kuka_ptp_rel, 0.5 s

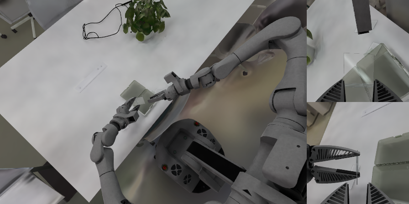R joints 62 -68 -147 -136 129 11 -15, 497 -19 197, 52 61 -60, 18 -76 -62, 29. L joints -13 56 82 -82 -13 -28 -43, 567 45 155, 18 -76 -62, -73 32 -60, 47. Camera 308 199 1093, 18 -23 -96, -78 -63 0

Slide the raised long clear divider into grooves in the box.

R: PTP_REL {A1 0.29, A2 0.21, A3 -0.28, A4 0.01, A5 0.17, A6 0.13, A7 0.09}
R: GRIP(30.4)
L: PTP_REL {A1 -0.30, A2 -3.71, A3 -6.12, A4 6.77, A5 46.85, A6 -24.55, A7 28.26}
L: GRIP(42.5)
